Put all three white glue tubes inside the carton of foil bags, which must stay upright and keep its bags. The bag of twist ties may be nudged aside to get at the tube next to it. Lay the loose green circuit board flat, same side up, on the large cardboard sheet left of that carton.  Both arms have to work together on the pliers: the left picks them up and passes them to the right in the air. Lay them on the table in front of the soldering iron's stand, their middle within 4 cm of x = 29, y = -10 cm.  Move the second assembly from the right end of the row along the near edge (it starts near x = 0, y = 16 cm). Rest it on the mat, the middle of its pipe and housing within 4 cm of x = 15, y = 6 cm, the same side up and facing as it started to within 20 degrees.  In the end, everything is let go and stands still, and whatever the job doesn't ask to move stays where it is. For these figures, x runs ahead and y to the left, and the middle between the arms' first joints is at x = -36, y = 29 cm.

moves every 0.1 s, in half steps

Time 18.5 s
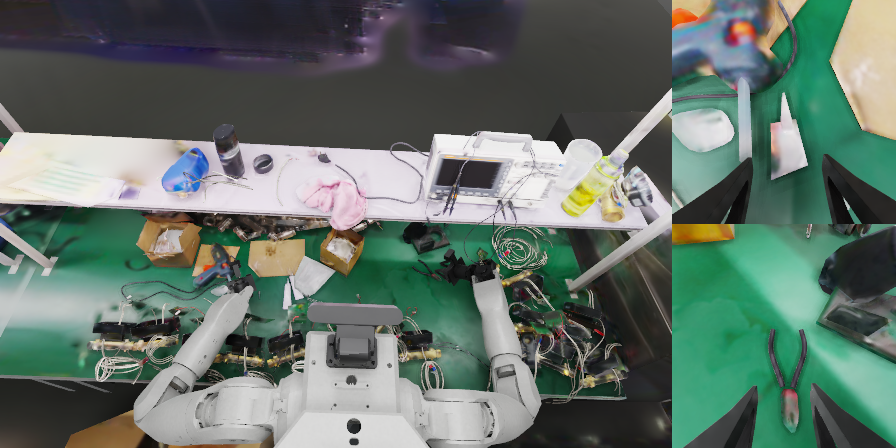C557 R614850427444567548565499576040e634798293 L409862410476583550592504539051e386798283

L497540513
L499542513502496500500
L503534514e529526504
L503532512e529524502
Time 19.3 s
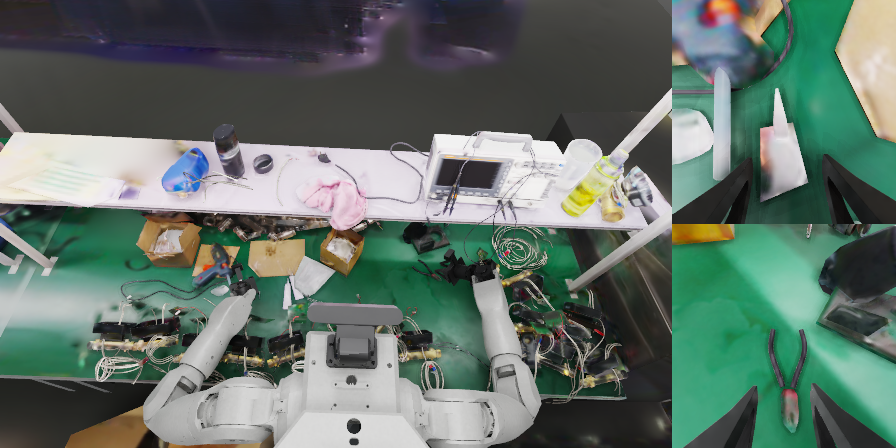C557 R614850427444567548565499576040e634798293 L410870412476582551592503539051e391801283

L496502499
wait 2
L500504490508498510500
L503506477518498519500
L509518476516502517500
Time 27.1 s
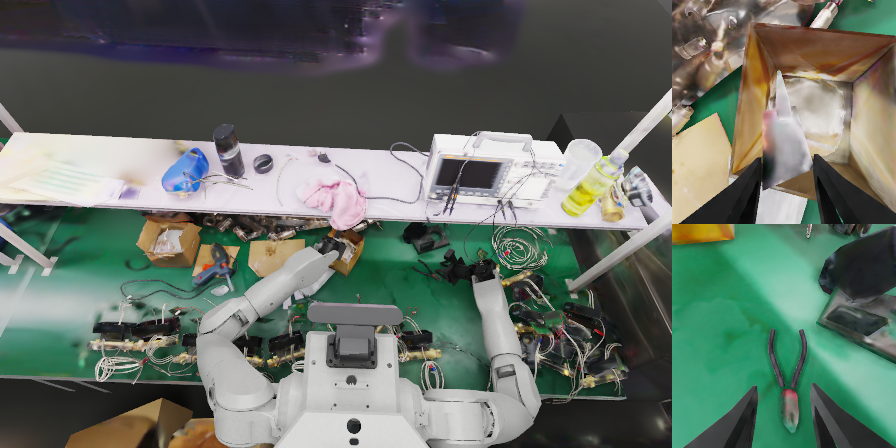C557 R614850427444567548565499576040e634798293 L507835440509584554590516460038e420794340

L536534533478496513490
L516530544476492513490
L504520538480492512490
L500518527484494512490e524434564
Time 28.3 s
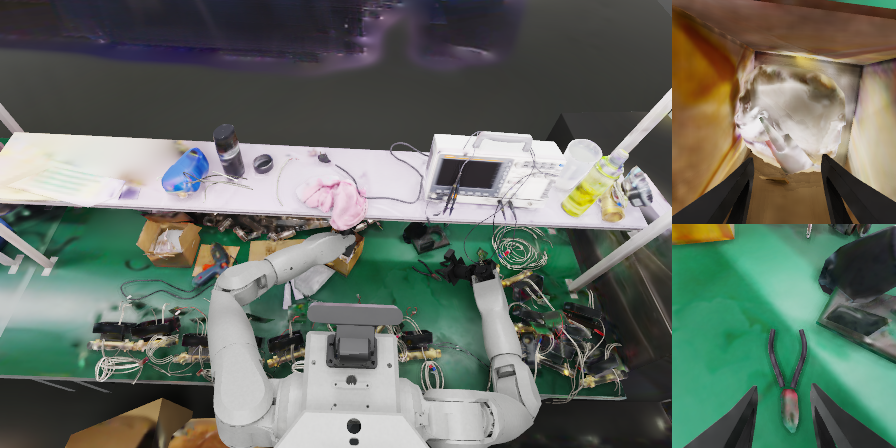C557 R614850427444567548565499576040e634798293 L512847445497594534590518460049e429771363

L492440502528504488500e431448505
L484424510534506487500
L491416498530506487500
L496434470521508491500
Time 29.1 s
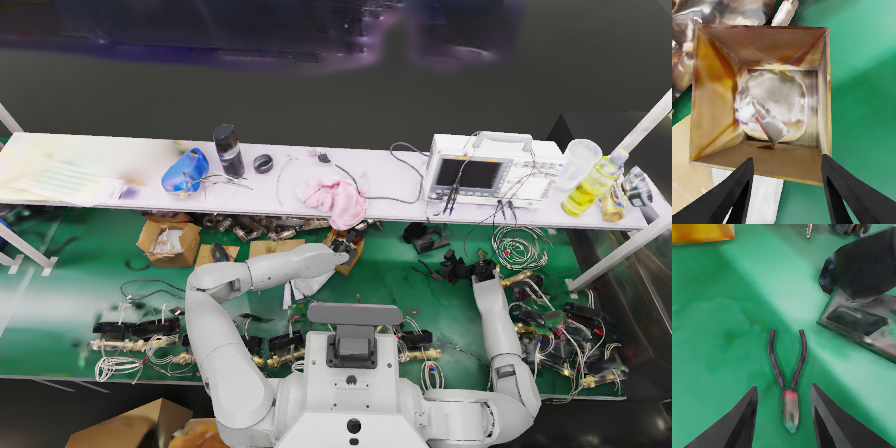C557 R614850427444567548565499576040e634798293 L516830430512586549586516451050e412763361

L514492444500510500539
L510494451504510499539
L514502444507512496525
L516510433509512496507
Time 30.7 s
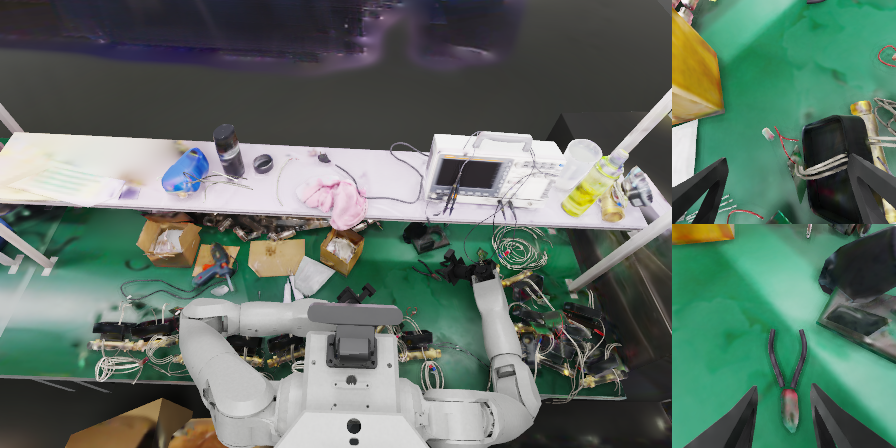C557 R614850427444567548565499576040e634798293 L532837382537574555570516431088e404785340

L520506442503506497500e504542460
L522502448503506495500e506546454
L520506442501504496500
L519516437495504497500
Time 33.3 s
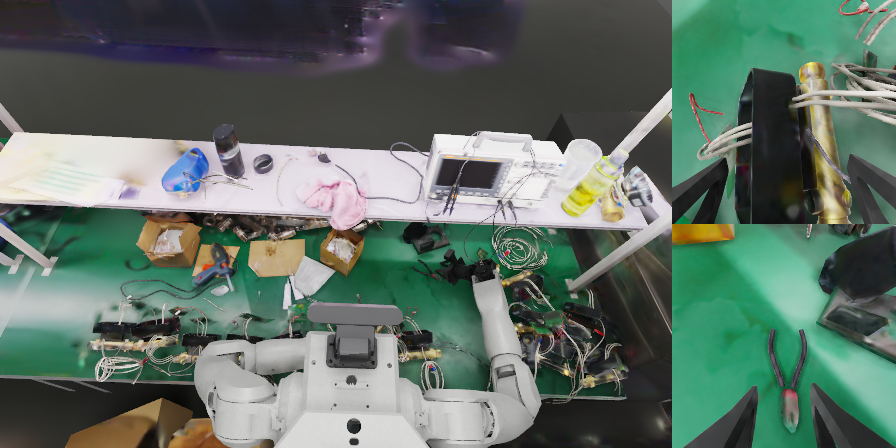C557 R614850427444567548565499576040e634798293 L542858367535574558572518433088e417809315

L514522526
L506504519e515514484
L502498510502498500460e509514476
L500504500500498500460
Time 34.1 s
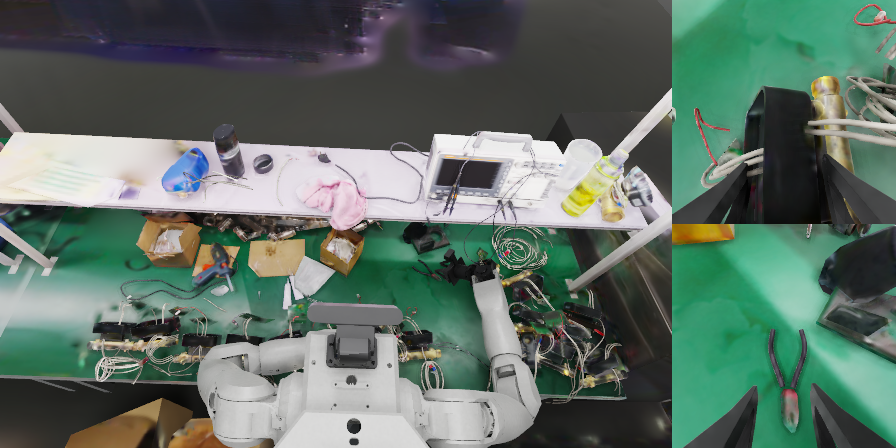C557 R614850427444567548565499576040e634798293 L543858372534572560573520435051e420811312

L506480490498500500460
L508448498
L524438524
L543428556505500495490
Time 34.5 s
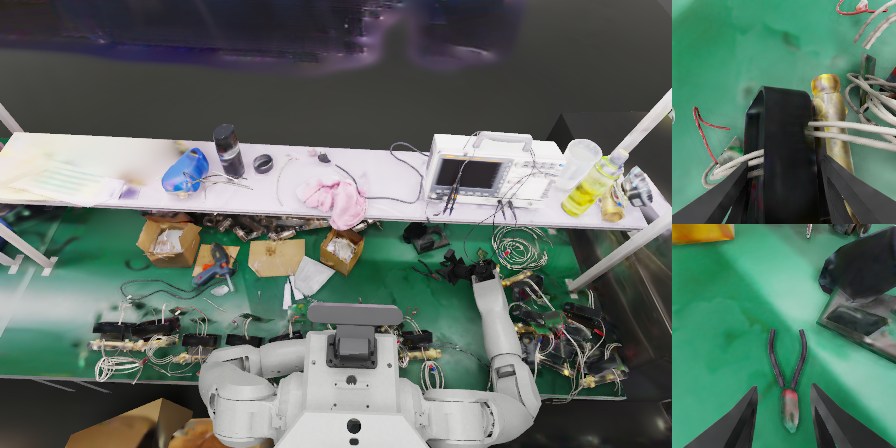C557 R614850427444567548565499576040e634798293 L545857368534577554571517432050e422812312

L549418586509496494490e559508528
L544406601513494495490e561504536
L527432570511496496490
L513462532507498496490
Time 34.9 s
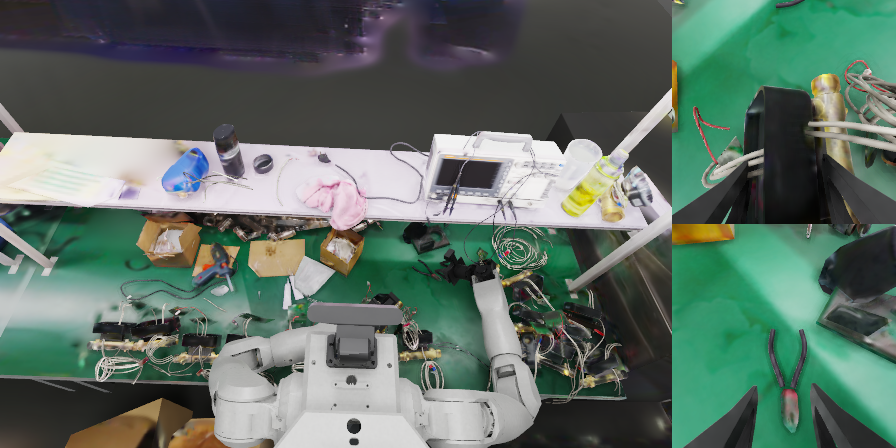C557 R614850427444567548565499576040e634798293 L553846380535575557572518433050e430813317

L499480516
L496484517506496499490
L496480519506498499490
L495476524508496498490
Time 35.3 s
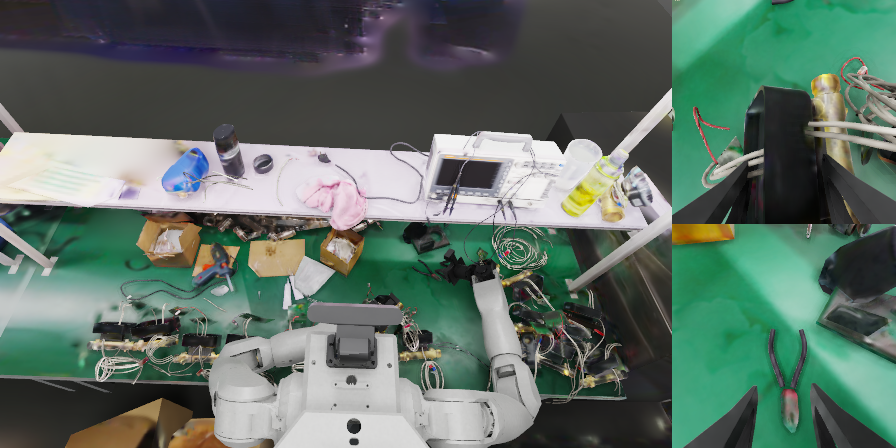C557 R614850427444567548565499576040e634798293 L553846380535575556572517433050e431813317

L496480519506498499490
L499486513
L501494504
hold
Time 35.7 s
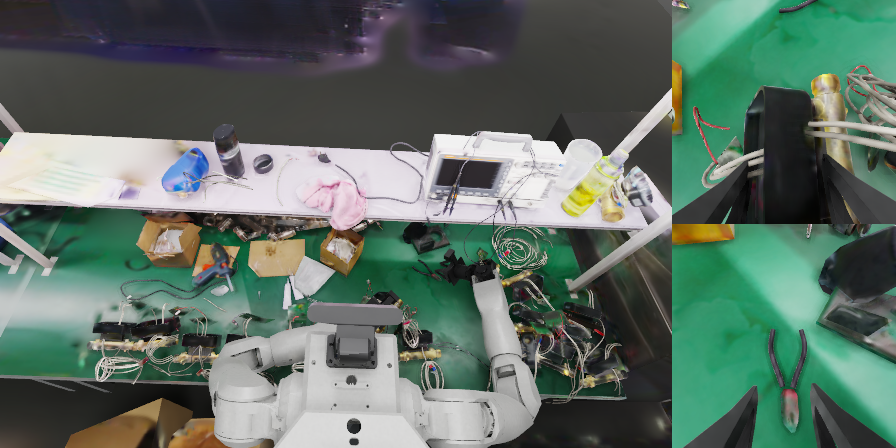C557 R614850427444567548565499576040e634798293 L552844382534574558572518433050e431813317

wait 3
L508502519
L516508537
L526510552
L532508554502496500490
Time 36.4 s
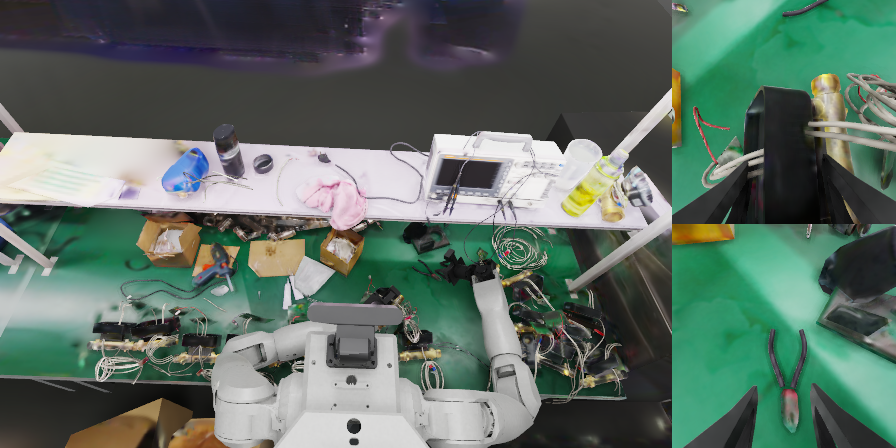C557 R614850427444567548565499576040e634798293 L555847388534574558572519434050e434812321

L544512552
L554520550
L552520544
L546522541502498500490
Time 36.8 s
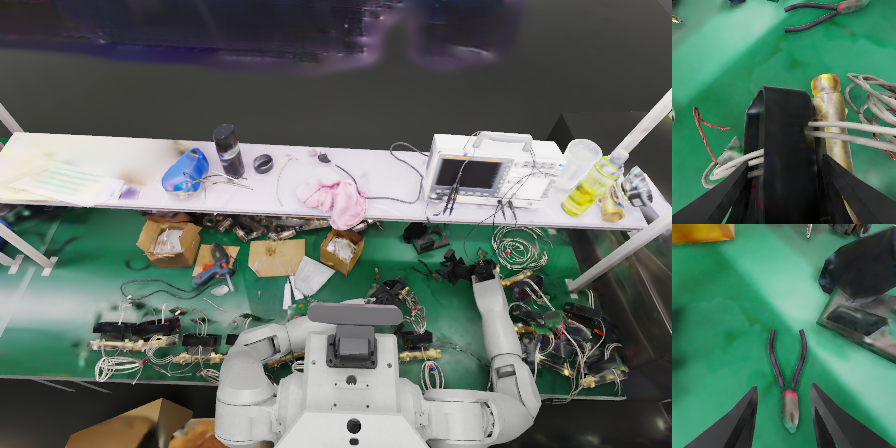C557 R614850427444567548565499576040e634798293 L563851398533574558573519435050e443811327

L544528544
L531538528e531486528
L517542513e514490519
L505528503
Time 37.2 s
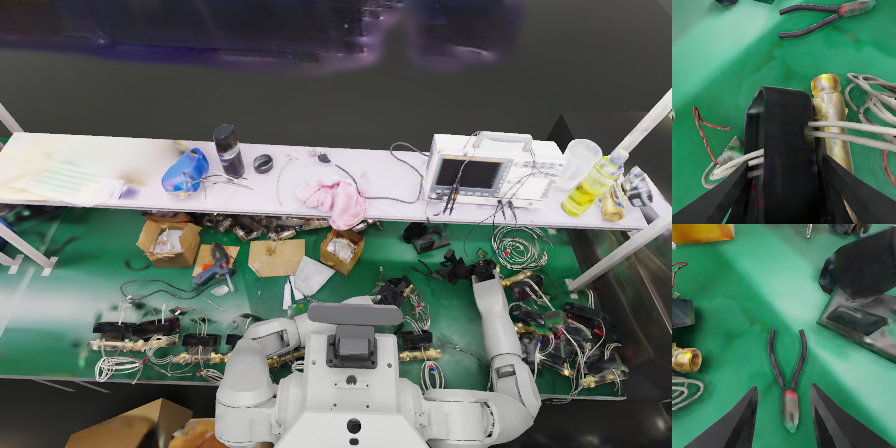C557 R614850427444567548565499576040e634798293 L568857403534574559573519435050e449809331

L499514504
L498506502500498500540
L500508502500498500540
L500508500498500500535
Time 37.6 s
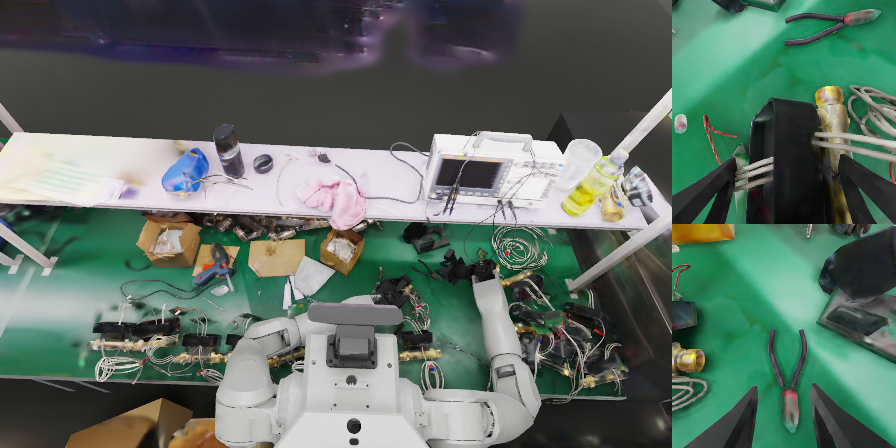C557 R614850427444567548565499576040e634798293 L569856405534572561574519436081e449809331

L498518490497502503515e494492511
L481500469e477498499
L469474451
L467442452
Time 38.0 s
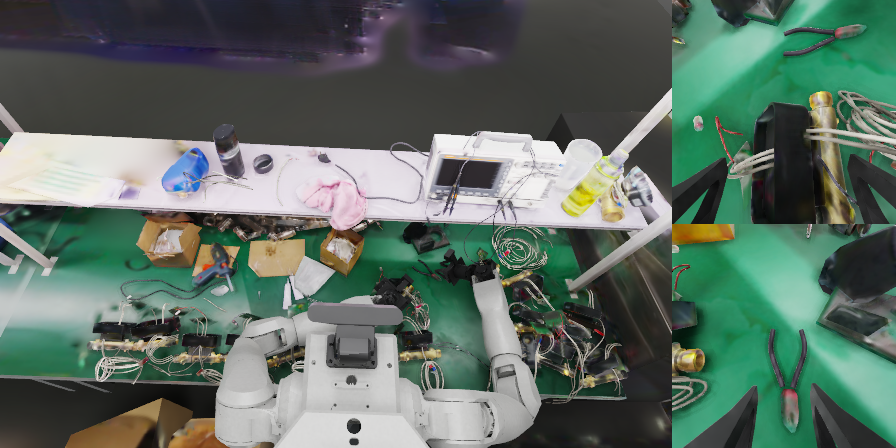C557 R614850427444567548565499576040e634798293 L568847401535571562574520436089e446809332

L468432458494500501500
L459456470494498499500
L444490477492496500500
L425532477490496502500
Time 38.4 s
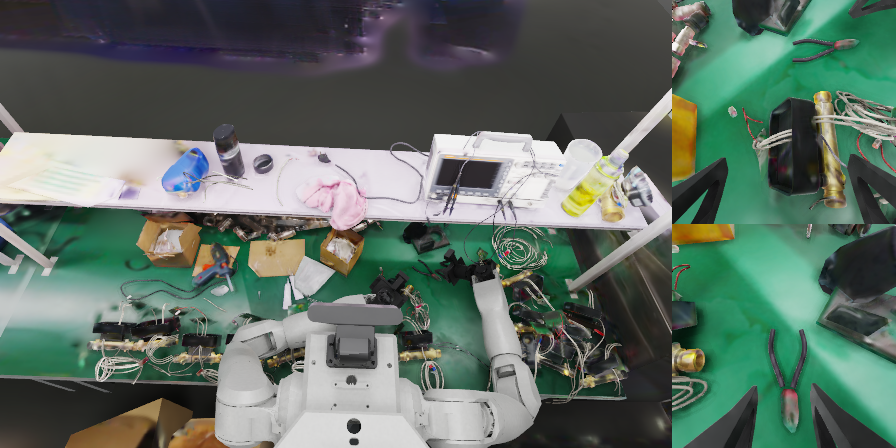C557 R614850427444567548565499576040e634798293 L560836397535571561576517437089e439809329

L417552477490496502500
L428548481490496502500
L430544480490494502500
L428538481490492500500
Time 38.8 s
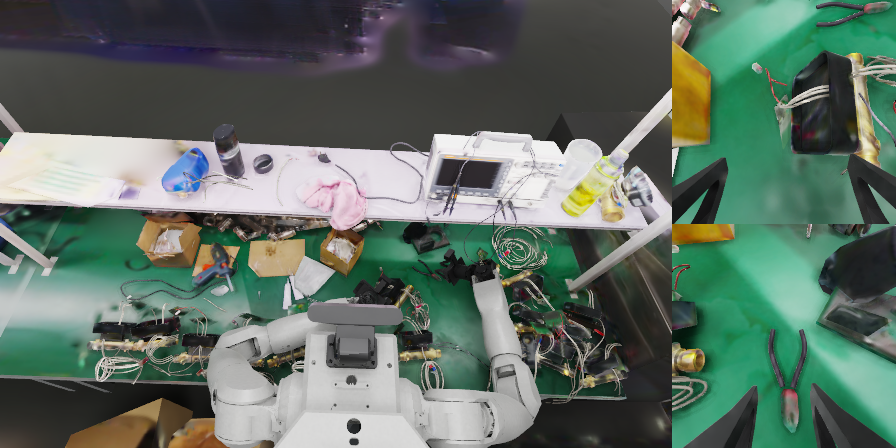C557 R614850427444567548565499576040e634798293 L546842396532573560578515440089e427809324

L436536479490494500500e442490480
L435540475490494500500e444488479
L430536480490492502500
L424534478488492503500
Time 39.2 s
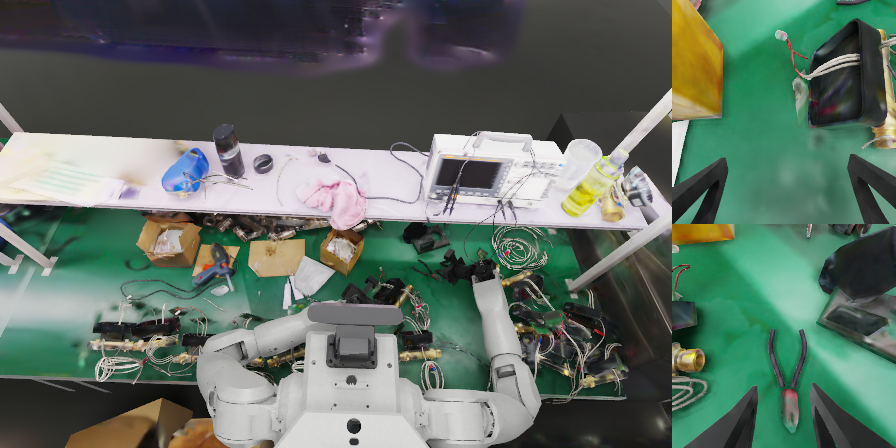C557 R614850427444567548565499576040e634798293 L534845393530575558581511443089e418807320

L422536472486490501500
L431534474488490501500
L429534474488490501500
L427532473486490501500
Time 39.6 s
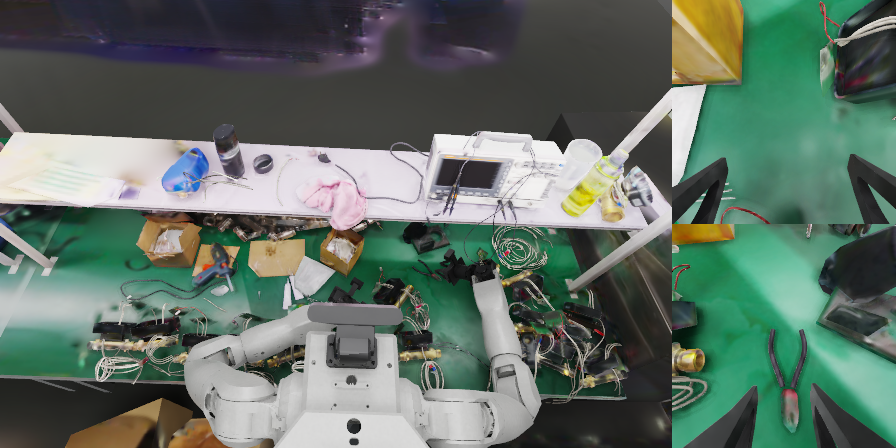C557 R614850427444567548565499576040e634798293 L521848391527579556585507448089e409805314

L431528474486490501500
L427528475486488503500
L426528471484488501500
L434526471486490501500
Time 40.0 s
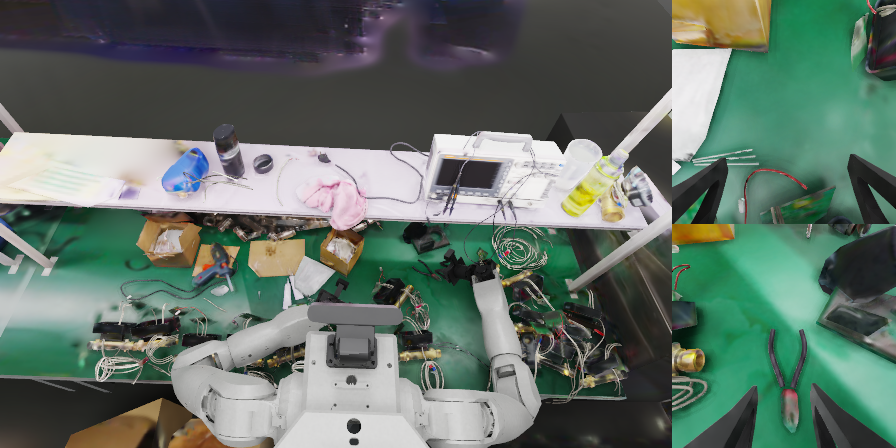C557 R614850427444567548565499576040e634798293 L508850388523582552589503455089e401803308

L429530474486488501500
L425528473484484499500
L431528472484486499500
L431530472484486501500
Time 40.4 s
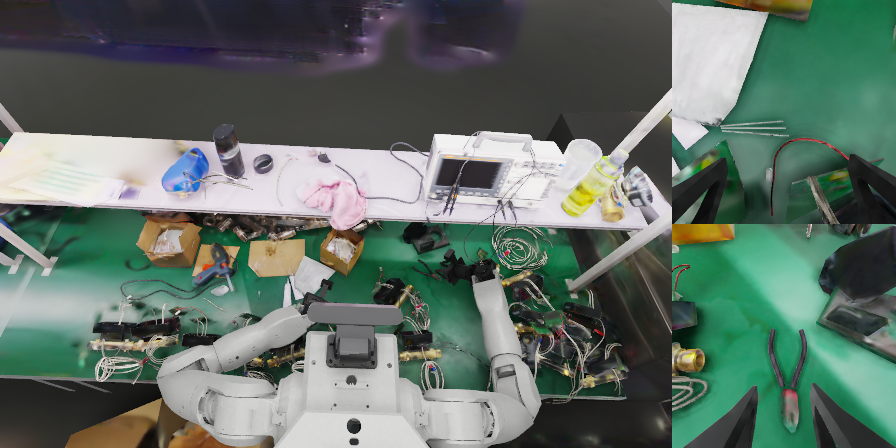C557 R614850427444567548565499576040e634798293 L495852386519586548593499464089e393799302

L428530469484484499500
L434528471484486499500
L435530473484486499500
L442528476483486498500e464470485
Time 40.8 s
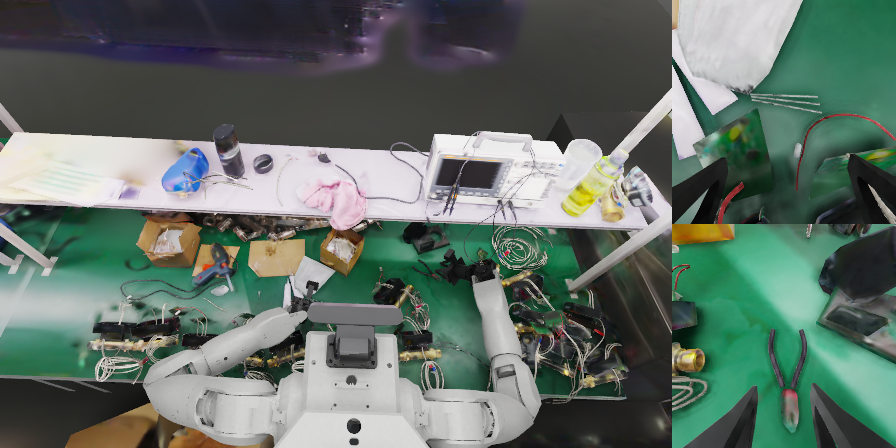C557 R614850427444567548565499576040e634798293 L483854383516589542597494475089e386795298

L448526477485486499500e467470491
L453522480488490501500
L468518484492494500500
L476520483492494500500
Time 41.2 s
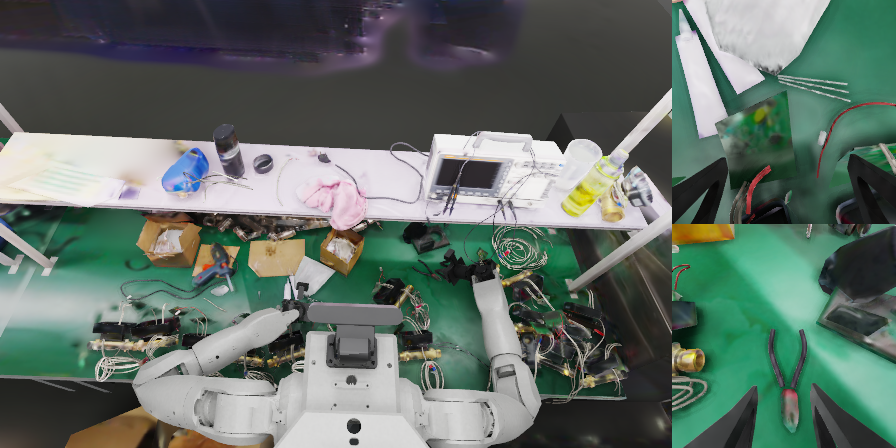C557 R614850427444567548565499576040e634798293 L476856381514591539598493481089e382791297

L478518484492492500500
L480520482489494498500
L478520482490494500500
L477518487492494500500
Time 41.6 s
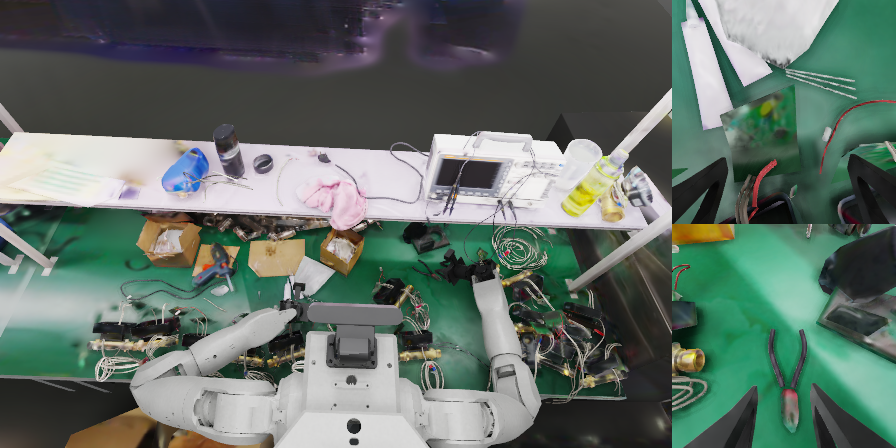C557 R614850427444567548565499576040e634798293 L474856380514592536598490485089e381789296

L479518486492494500500e484482503
L480520484492496500500e485480505
L483516487494498501500
L489510494
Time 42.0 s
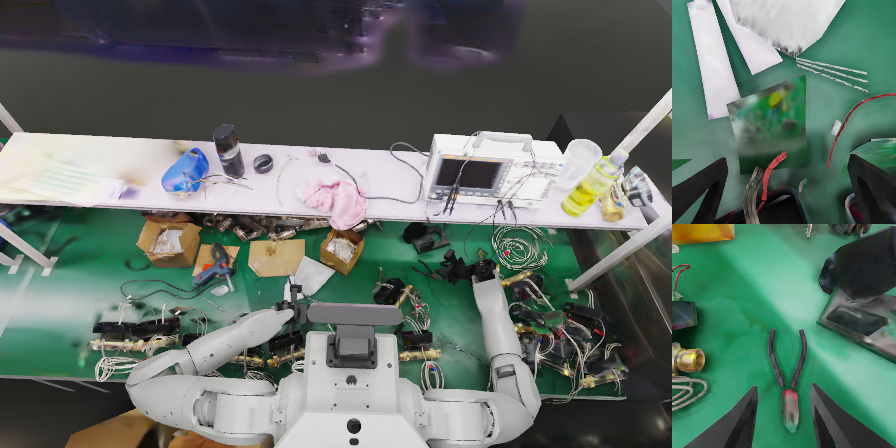C557 R614850427444567548565499576040e634798293 L471858379514593534599490488089e379787296

L494510493
L496510493
L496510493
L495508495
L497506497
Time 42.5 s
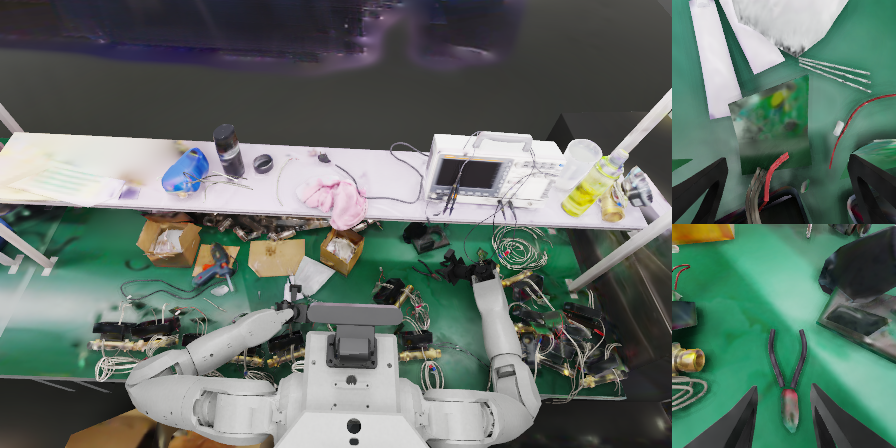C557 R614850427444567548565499576040e634798293 L471859379514593533599490488089e379787296

L497504497
L499502496
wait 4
L497520503499498504500
L493538508499496506500
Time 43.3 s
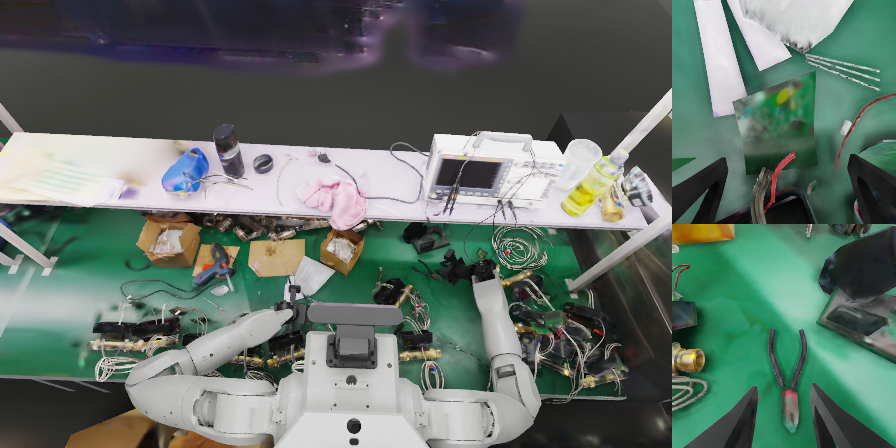C557 R614850427444567548565499576040e634798293 L469861379511594533599492490089e379788296

L492548512500494508500
L503546512499496504500
L506542509
L502540510
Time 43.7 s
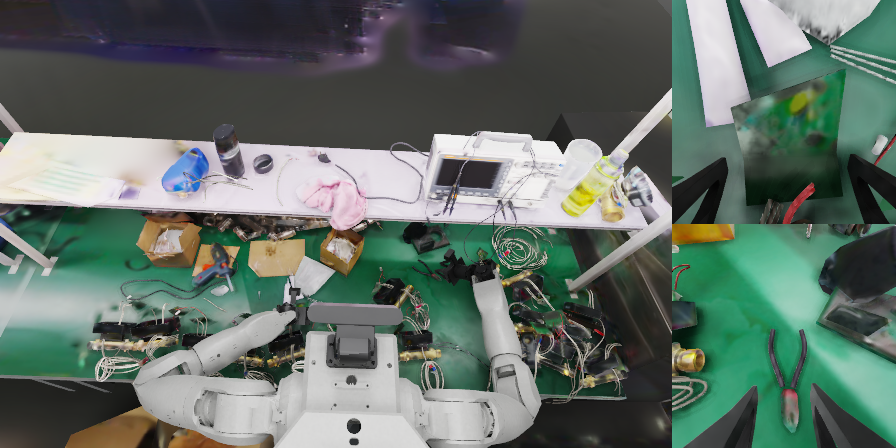C557 R614850427444567548565499576040e634798293 L468871380507594532600495492089e382791297

L502526508
L503516505
L503508503500500500460
L505508503500500500460
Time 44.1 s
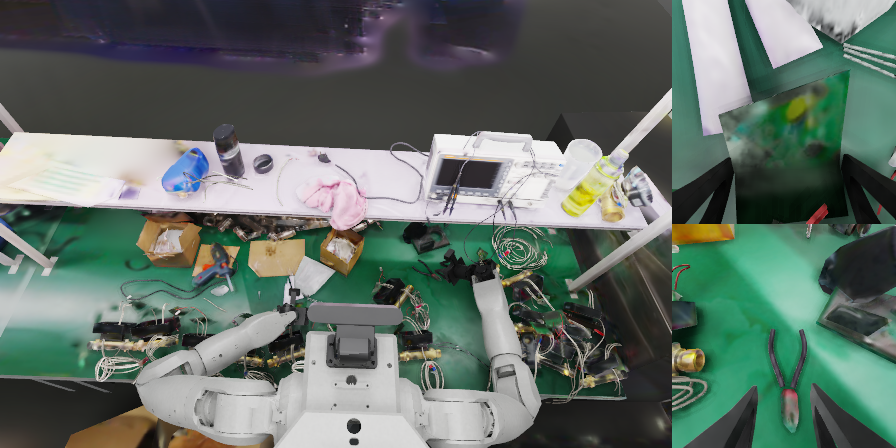C557 R614850427444567548565499576040e634798293 L467873381506594532600496492079e383792297

L508504500500500498460
L506504501502500498460
L506478501500500498460e492488510
L507448503e485480514
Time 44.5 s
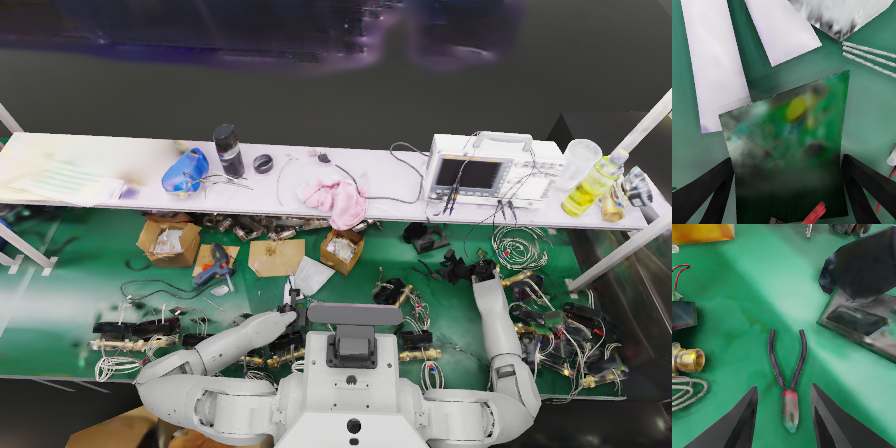C557 R614850427444567548565499576040e634798293 L469872379507595531600495492079e383792297

L497438525
L477442554
L462448572
L460448570
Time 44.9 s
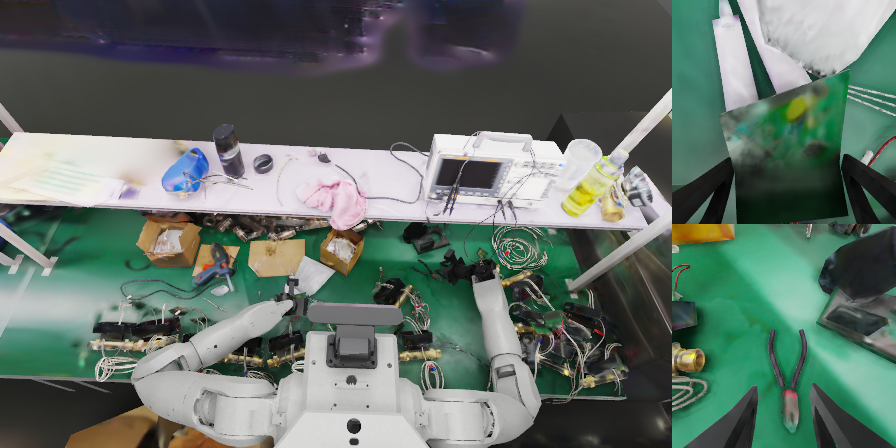C557 R614850427444567548565499576040e634798293 L466861388508595531599494492079e381787302

L460446570
L462444570e482460541
L477464544e486470530
L487480525
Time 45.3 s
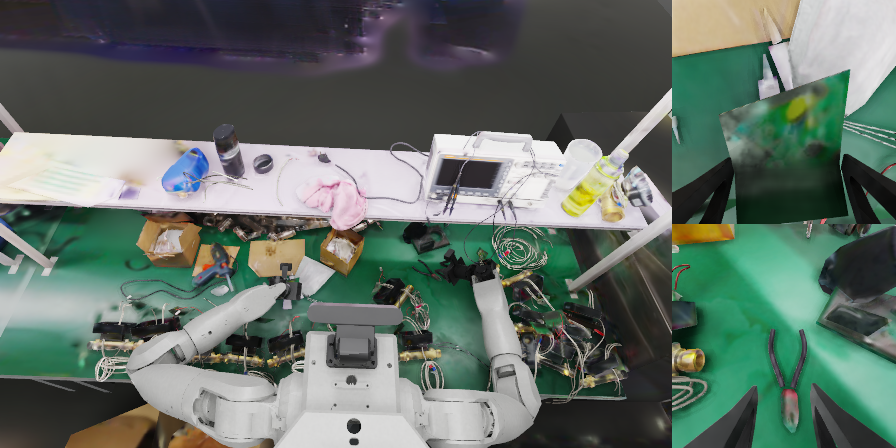C557 R614850427444567548565499576040e634798293 L459853399507594533600495493079e378782307

L497496507
L502504498
hold
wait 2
L494506520
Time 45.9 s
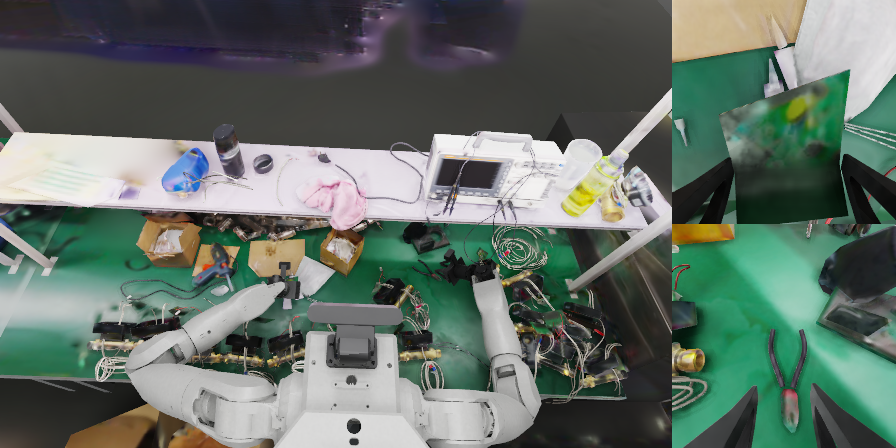C557 R614850427444567548565499576040e634798293 L459853399507594532600495492079e378782308

L484512540502500500490
L475514556
L477508562504498501490e506488536
L479508564e507486540
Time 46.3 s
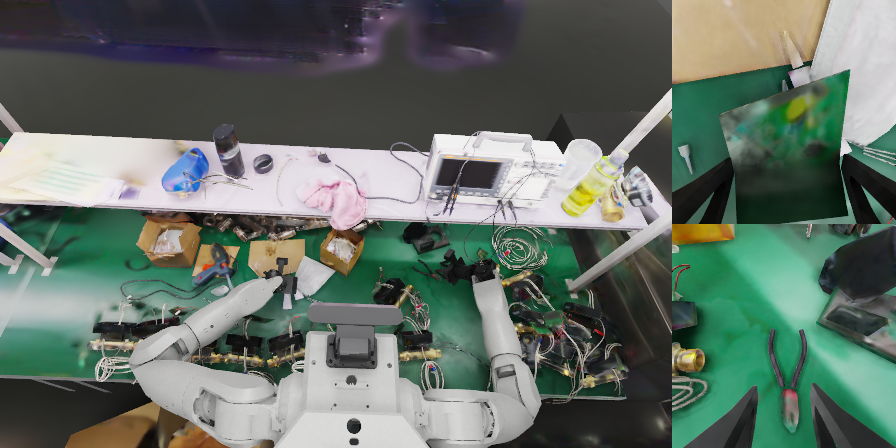C557 R614850427444567548565499576040e634798293 L455858407508595532600495492079e380782312

L476502569506498501490
L473500573507498503490
L477506564
L483508561
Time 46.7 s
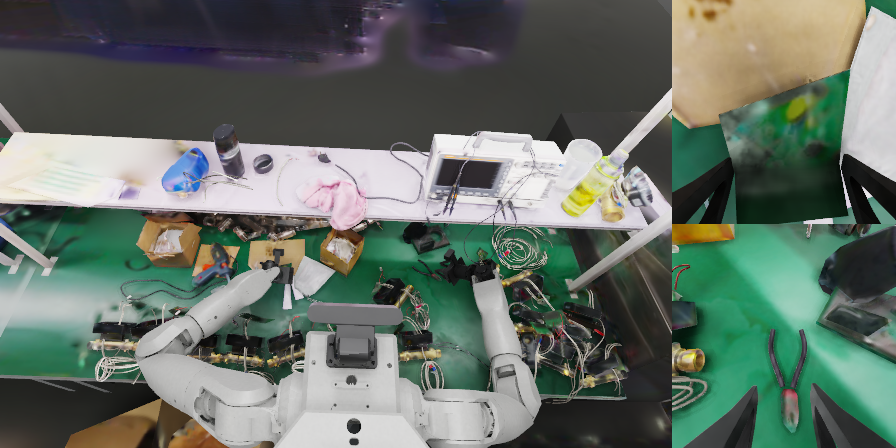C557 R614850427444567548565499576040e634798293 L450860419507594534600496493079e382781317

L481508563504498499490e514490538
L479510562e513486540
L476506567504498501490
L474502571507498503490
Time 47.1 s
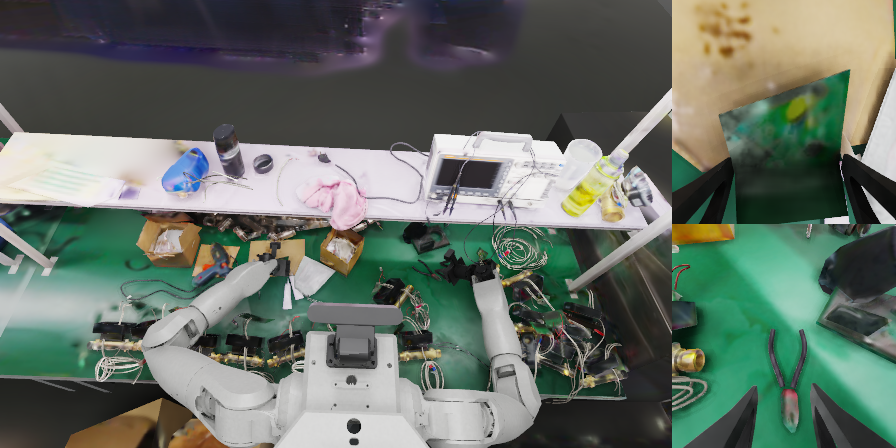C557 R614850427444567548565499576040e634798293 L445864430506593535600496493079e385781323

L479502566
L490500539
L492508530
L492512530e510488527
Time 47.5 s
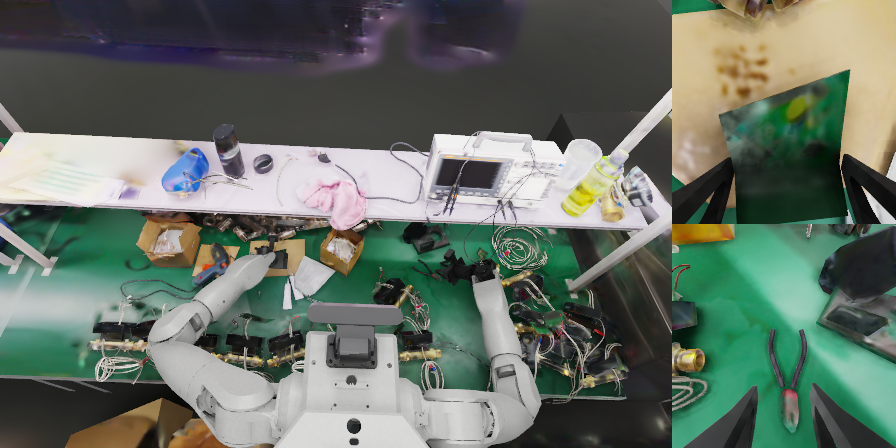C557 R614850427444567548565499576040e634798293 L442866437506593536600496493079e389781328

L491514533e510486528
L492498530
L496494528506498499490
L498504517
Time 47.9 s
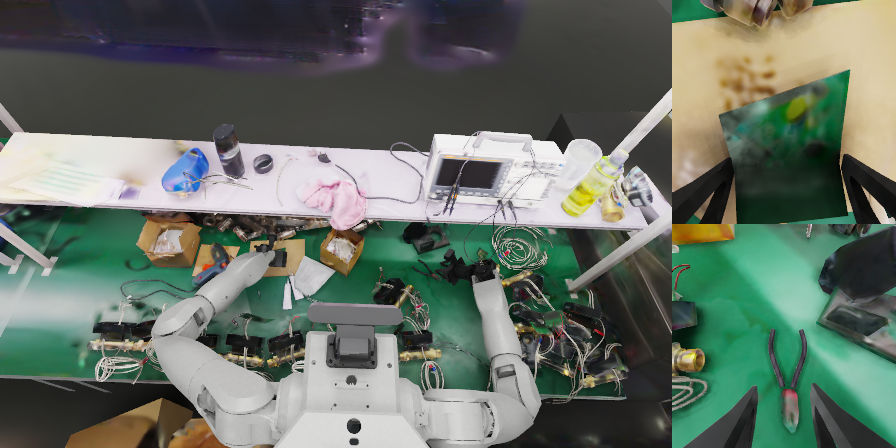C557 R614850427444567548565499576040e634798293 L441868441506593536600496493079e390780331

L498512511
L500510508
L502512508e503492514
L501512506e503490514
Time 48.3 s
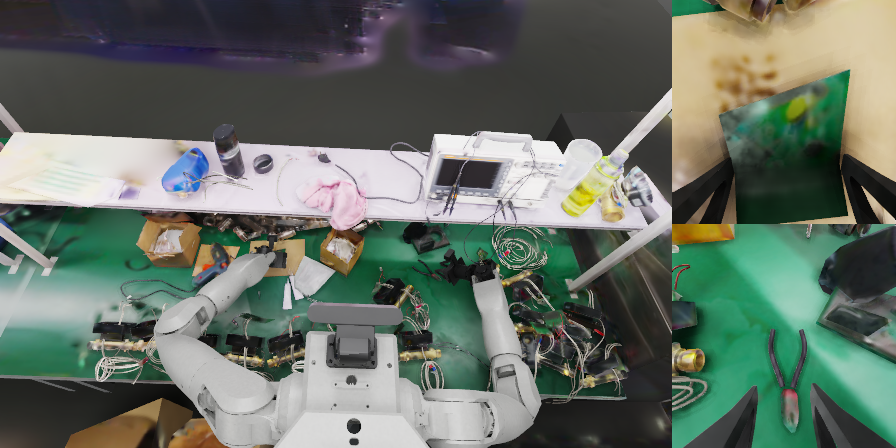C557 R614850427444567548565499576040e634798293 L441872441506593537600496493079e391780332

L498502511
L500500510
L501498506
L503498503
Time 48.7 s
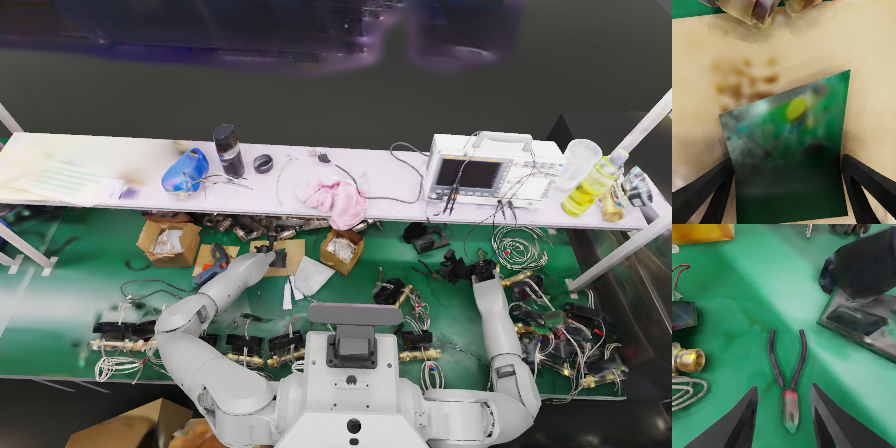C557 R614850427444567548565499576040e634798293 L441872442506593537600496493079e392779333

L501498504
L501498504
L501498504
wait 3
R477480499494504499500 L498504500
R454462496489510498500 L500508500
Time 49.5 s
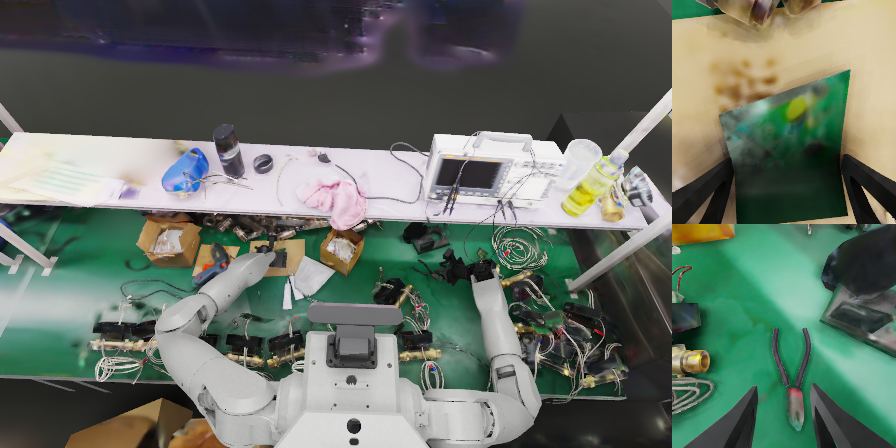C557 R612848426445569547566502575040e634798293 L441872442506593537600496493079e392779333

R454460498494506499500 L500510500
R454464494496506501500 L500510500500500500514
R450470488491512498500 L500508500500500500512
R448472487491510498500 L500506500500500500511
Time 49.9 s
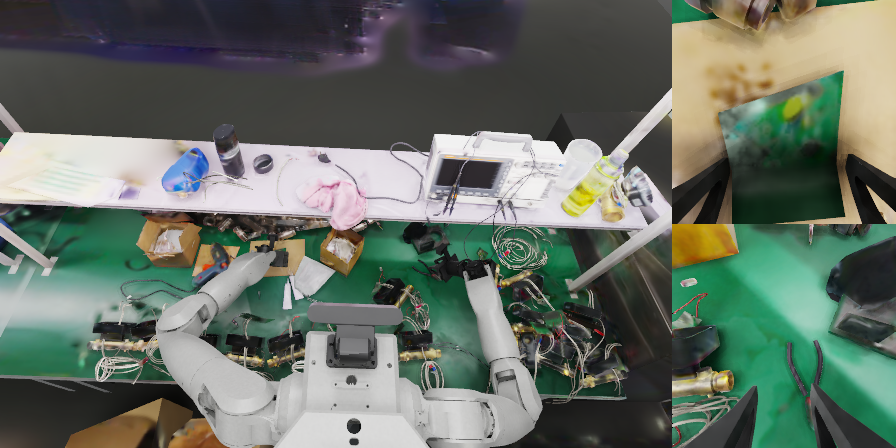C557 R604840425450573547572505570040e634799291 L442872443507593537600495493087e392779334

R438472487494506501500 L494506501
R438474487494508499500 L492504500e495488507
R434480479494510499500 L492476500e484478503
R432480480494508499500 L492448500
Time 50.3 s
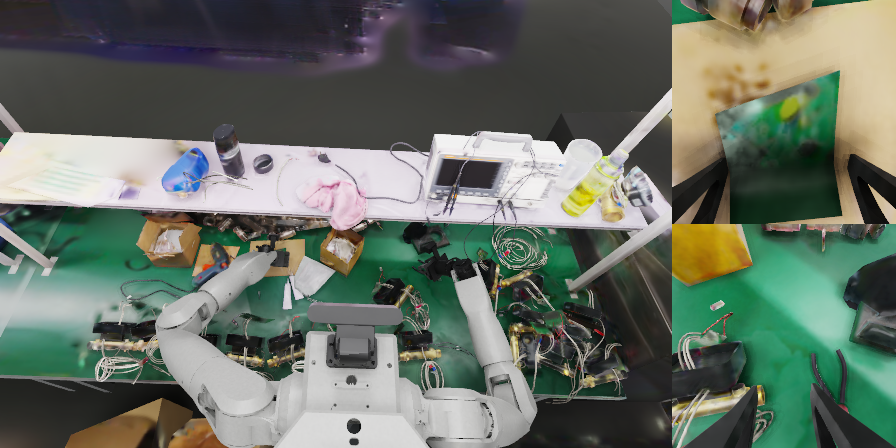C557 R592835422454575546576507565040e631802289 L443871442506593537600496493089e391777335

R432484478496508499510 L498428500508506507500
R434486478496508499510 L493420506516514515500
R435492475496506501506 L474426493519518510500
R442496478498506498500e515490493 L458440478517518502500
